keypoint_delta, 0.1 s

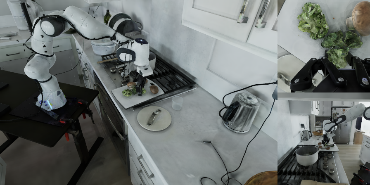R 15 681 901, 0 100 1, 32 -1 95, 46. Camera 744, 0 61 80, 100 0 0

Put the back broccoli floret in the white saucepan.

R500459502513499537488500460
